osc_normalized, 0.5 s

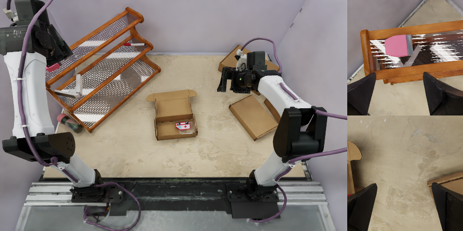R 427 -239 129, 57 29 -77, 11 -96 -28, 87. L 373 418 359, 54 51 -67, 68 -73 0, 74. Camera -114 13 861, 48 -1 -88, 0 -100 1

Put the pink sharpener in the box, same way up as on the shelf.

[0.000, 0.000, 0.000, 0.000, 0.000, 0.000, -0.98, 0.001, -0.004, 0.002, 0.003, 0.006, 0.001, -0.71]
